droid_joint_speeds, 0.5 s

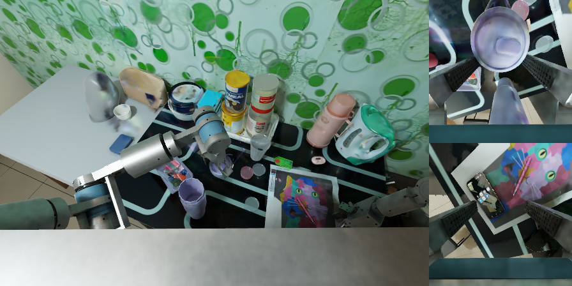R joints 87 -66 -72 -111 37 113 -47, 215 -399 242, 1 18 -98, 70 -71 -12, 92. L joints -121 -109 155 -72 -17 95 -26, 424 -8 279, 9 -8 -99, -68 -73 0, 84. Torso joints 186. Base. Camera 55 -2 1006, 57 0 -82, -1 -100 0

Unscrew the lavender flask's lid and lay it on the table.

[0.00, 0.00, 0.00, 0.00, 0.00, 0.00, 0.00, 0.00, 0.08, 0.06, 0.02, 0.69, -0.05, -0.77, 0.77, 0.54, 0.000, 0.000, 0.000, 0.000]
